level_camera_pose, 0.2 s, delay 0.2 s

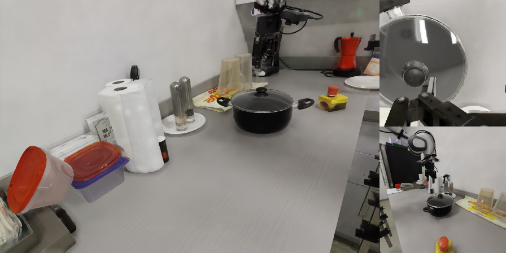R 235 182 754, -7 100 -3, -65 -7 -75, 83. Camera 441, -6 44 89, 99 12 0
R559545438493600497435493425083

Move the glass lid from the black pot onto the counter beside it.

R563551453498600498437497423083
